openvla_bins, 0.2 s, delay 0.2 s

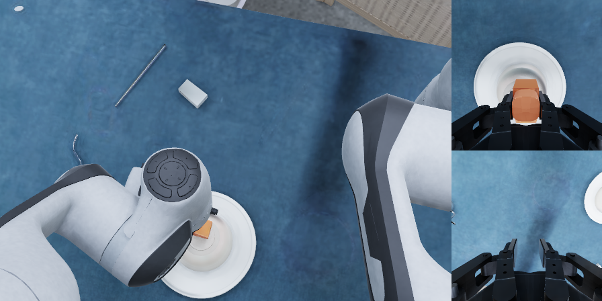R 264 9 816, 0 29 96, -100 6 -2, 30. L -64 126 978, 0 30 95, 27 -92 29, 28. Camera 1090, 0 -29 -96

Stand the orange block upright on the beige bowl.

128 128 128 128 128 128 91 130 132 135 128 128 128 1
